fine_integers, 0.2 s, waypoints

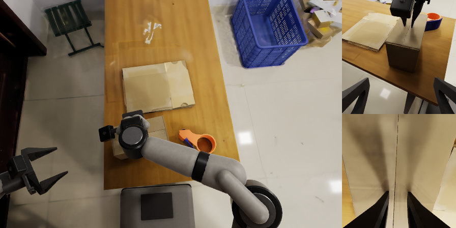R 438 32 144, 1 1 -100, 98 19 1, 22. L 349 261 215, 43 -80 -42, -88 -47 0, 79. Base. Camera 274 -46 848, 31 -6 -95, -6 -100 4
43834,3195,14359,-19984,-24224,-227,2151,34908,26141,21453,19444,-11670,12404,7880,0,0,0

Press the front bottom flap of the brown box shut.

43059,2590,16398,-19820,-24098,315,3894,34926,26149,21460,19447,-11660,12412,8044,-8,-1,-1
